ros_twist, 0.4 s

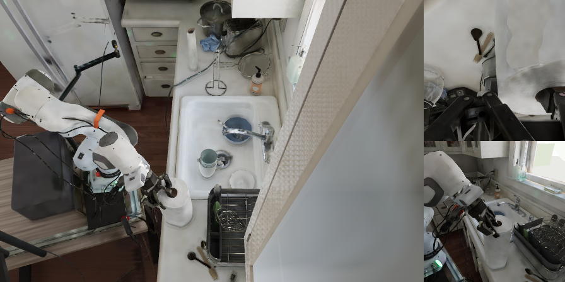R 233 -356 271, 36 -45 -81, 78 63 0, 45. Camera 282 -795 1399, 15 49 -86, 96 -29 0

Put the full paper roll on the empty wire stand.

twist: {linear: {x: 0.033, y: 0.060, z: 0.166}, angular: {x: 0.00, y: 0.00, z: 0.10}}
gripper: {position: 0.005}
